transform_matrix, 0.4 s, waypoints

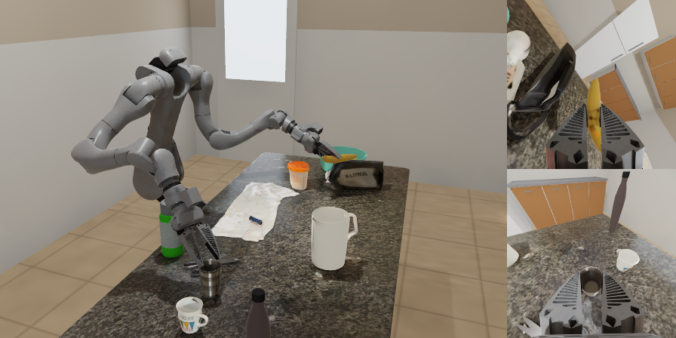R 441 -611 120, 63 -33 -71, -46 -89 0, 50. L 659 264 178, 88 -24 -41, 25 -52 82, 31. Camera 970 -1665 829, -32 88 -34, 94 34 0
right matrix: 0.630 -0.461 0.625 0.441 -0.323 -0.887 -0.329 -0.611 0.706 0.005 -0.708 0.120; gripper: 0.050
left matrix: 0.409 0.246 0.879 0.659 0.820 -0.521 -0.236 0.264 0.400 0.817 -0.415 0.178; gripper: 0.031

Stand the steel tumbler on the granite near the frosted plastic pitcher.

right matrix: 0.630 -0.461 0.625 0.441 -0.323 -0.887 -0.329 -0.611 0.706 0.005 -0.708 0.121
left matrix: 0.584 0.148 0.798 0.657 0.658 -0.663 -0.358 0.116 0.476 0.734 -0.484 0.145; gripper: 0.029
